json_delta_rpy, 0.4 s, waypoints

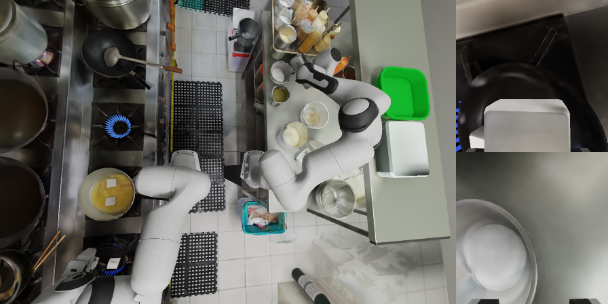R 619 -473 137, 17 14 -98, -75 -62 -21, 40. L -418 649 96, 1 0 -100, 97 -25 1, 40. Camera 54 105 1045, 9 -15 -98, -1 -99 15

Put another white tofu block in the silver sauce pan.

{"right": {"rotation": {"roll": 0.0, "pitch": -0.1, "yaw": 0.0}, "grip": 0.51}, "left": {"position": {"x": 157.0, "y": 10.5, "z": 0.6}, "rotation": {"roll": 0.1, "pitch": 0.4, "yaw": 6.5}, "grip": 0.52}}
